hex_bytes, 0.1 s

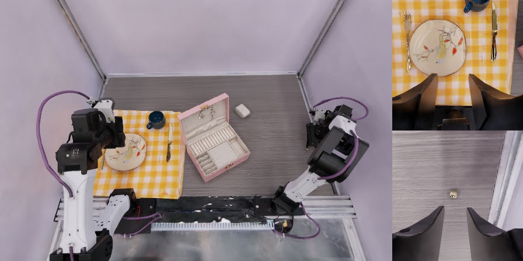R 517 895 434, 2 96 30, 100 -3 1, 30. L -290 663 361, 0 68 74, 100 0 1, 40. Camera 947, -1 87 50, 100 1 0

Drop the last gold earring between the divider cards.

7FB7FC845807809803A6980080080080080080089C
